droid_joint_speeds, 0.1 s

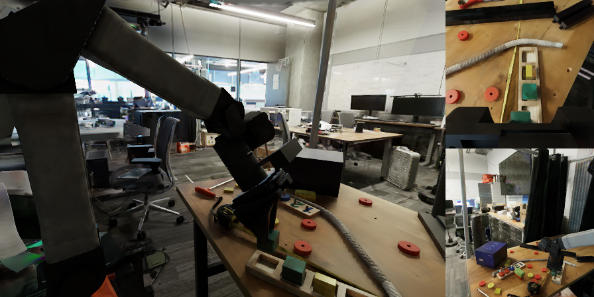R joints -6 88 60 -41 34 61, 312 -97 64, 24 -59 -77, -95 -31 -5, 30. Camera -2 -329 316, 64 74 -22, 76 -65 1

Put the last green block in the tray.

[-0.05, 0.01, -0.08, 0.09, 0.00, -0.02, 1.00]
